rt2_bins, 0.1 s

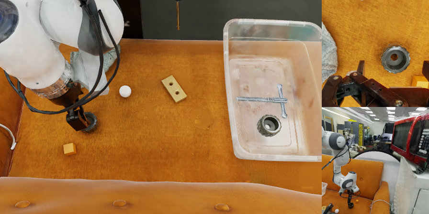R 472 -102 81, -10 7 -99, 95 30 -8, 87. Camera 769 104 675, -45 0 -89, 0 100 0

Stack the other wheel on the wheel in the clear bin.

0 128 128 128 128 128 128 0
